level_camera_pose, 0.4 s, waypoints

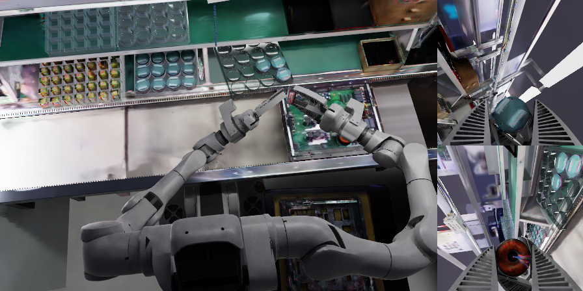R 243 1005 513, -78 12 62, 1 98 -17, 57. L 194 1007 520, 78 -45 43, -15 -80 -58, 75. Camera 1252, -2 95 32, 100 2 0
R561751378422512562501598483057 L548752380578455543485420442075

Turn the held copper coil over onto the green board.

R574754377423532555528595485051 L526756382579480558517416448077
